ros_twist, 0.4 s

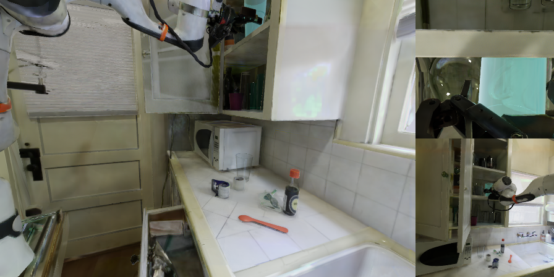R 819 -45 701, 95 -28 -12, 28 96 0, 89. Camera 235 -569 386, 55 81 -19, 83 -56 1

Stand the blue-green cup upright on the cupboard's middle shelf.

twist: {linear: {x: -0.136, y: 0.039, z: 0.010}, angular: {x: 0.00, y: 0.00, z: 0.00}}
gripper: {position: 0.088}
